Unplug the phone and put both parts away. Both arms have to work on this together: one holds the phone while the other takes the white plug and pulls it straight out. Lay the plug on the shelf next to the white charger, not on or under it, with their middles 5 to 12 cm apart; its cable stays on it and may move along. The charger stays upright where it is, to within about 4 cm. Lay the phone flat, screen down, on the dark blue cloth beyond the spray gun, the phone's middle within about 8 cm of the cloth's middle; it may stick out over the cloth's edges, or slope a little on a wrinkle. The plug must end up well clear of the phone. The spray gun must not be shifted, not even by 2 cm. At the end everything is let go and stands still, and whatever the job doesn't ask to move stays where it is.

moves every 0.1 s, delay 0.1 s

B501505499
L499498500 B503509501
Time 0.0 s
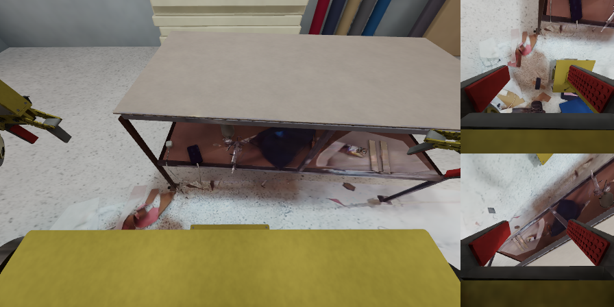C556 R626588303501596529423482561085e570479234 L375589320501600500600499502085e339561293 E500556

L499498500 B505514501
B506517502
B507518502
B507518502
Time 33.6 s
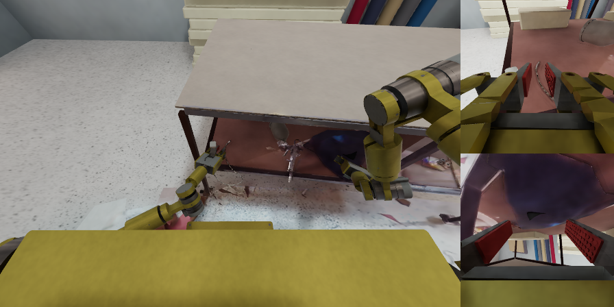C556 R652673354550557565420501560081e581554315 L487671373528547584595499468022e401641254 E500556

hold
hold
hold
hold
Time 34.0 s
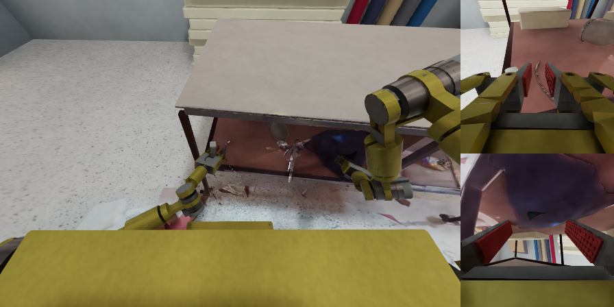C556 R652673354550557565420501560081e581554315 L487671373528547584595499468022e401641254 E500556

hold
hold
hold
hold
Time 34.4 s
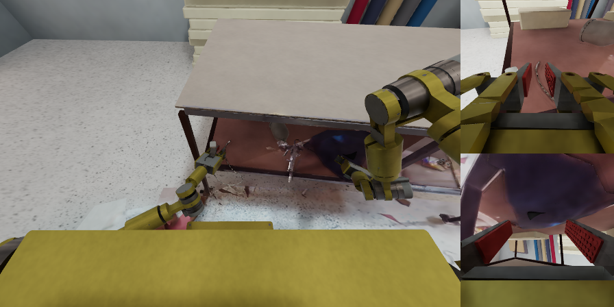C556 R652673354550557565420501560081e581554315 L487671373528547584595499468022e401641254 E500556

hold
hold
hold
hold
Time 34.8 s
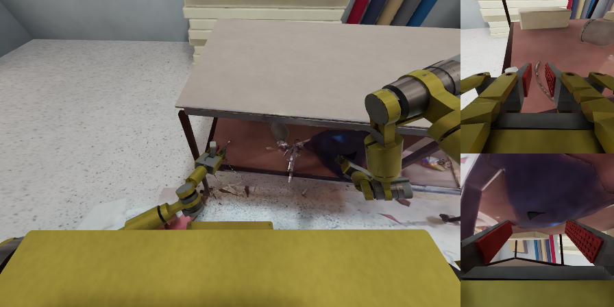C556 R652673354550557565420501560081e581554315 L487671373528547584595499468022e401641254 E500556

done
